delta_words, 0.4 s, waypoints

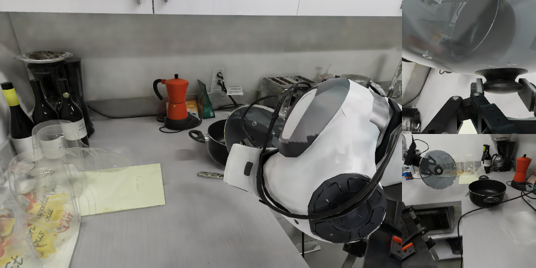R 123 311 459, -3 45 89, 52 77 -37, 47. Camera 509, 1 47 88, 100 -2 0

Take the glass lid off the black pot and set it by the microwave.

R left 10 down 33 near 46 tipaway 6 ccw 17 tipright 26 close 41
